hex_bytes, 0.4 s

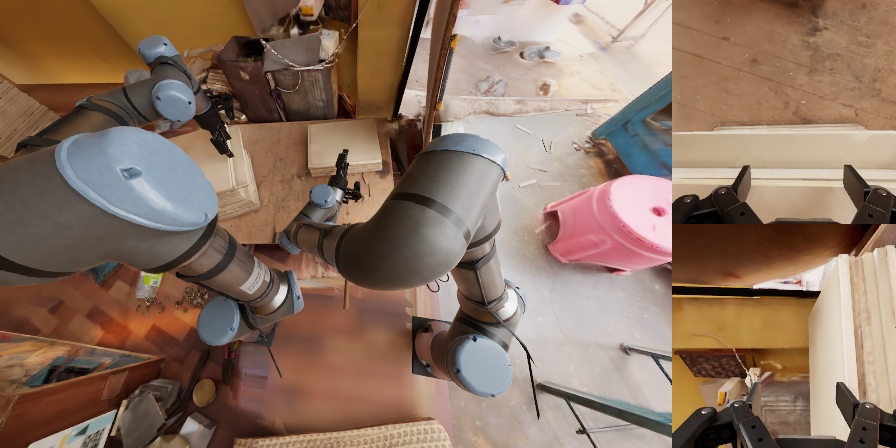R -4 653 564, 27 1 96, 0 100 -1, 74. L -430 554 547, 0 100 0, 30 0 -95, 88. Camera 765, -7 92 39, 100 7 0

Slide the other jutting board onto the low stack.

8077737D97F57FF7F99F67F77FE802800800800000
